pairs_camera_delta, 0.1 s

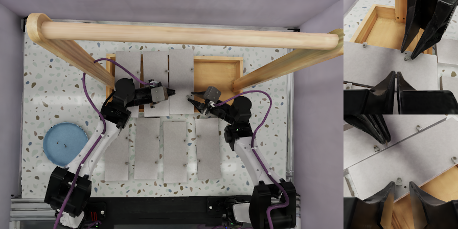R 79 -68 819, -85 -47 23, 50 -86 7, 22. L 2 -80 782, 95 -19 25, 20 98 -2, 5. Camera 900, 5 -1 -100

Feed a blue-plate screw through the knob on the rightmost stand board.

R: position x=-2 y=+1 z=-8 rotation rx=+1.5 ry=-0.9 rz=-1.1 | L: position x=+0 y=+0 z=+0 rotation rx=+0.0 ry=+0.0 rz=-0.1 grip=-5
